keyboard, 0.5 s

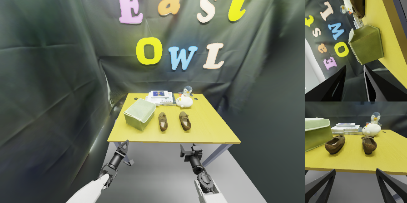R 253 633 291, -4 21 98, 100 0 4, 89. L -182 601 298, 35 0 94, -39 91 15, 39. Base. Camera 739, 0 61 79, 100 0 0

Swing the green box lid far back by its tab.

L> a4 r3 w2 i3 e3 j10 x4
